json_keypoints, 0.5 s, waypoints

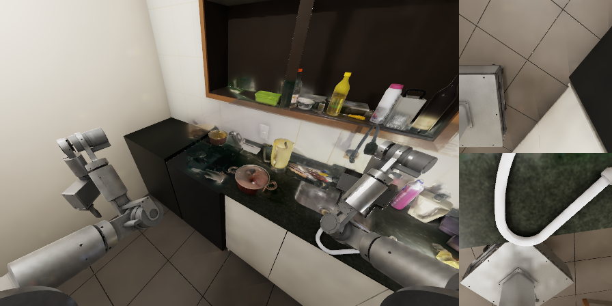R 476 -538 212, -7 -2 -100, -68 -73 6, 96. L 479 534 231, 0 2 -100, 100 -2 0, 96. Base. Head 0 36. Camera 57 0 805, 81 0 -58, 0 -100 0
{"right": {"points": [484.8, -535.9, 331.6, 515.5, -495.7, 208.2, 437.0, -580.8, 215.5]}, "left": {"points": [478.8, 531.0, 351.2, 537.1, 532.4, 231.4, 421.3, 535.0, 231.1]}, "base": [0.0, 0.0, 0.000], "head": [0.000, 0.620]}

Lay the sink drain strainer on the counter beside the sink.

{"right": {"points": [484.8, -536.1, 331.7, 515.4, -495.9, 208.4, 436.9, -581.0, 215.7]}, "left": {"points": [478.6, 531.0, 351.3, 537.0, 532.5, 231.5, 421.1, 535.1, 231.1]}, "base": [14.7, 12.7, 0.035]}
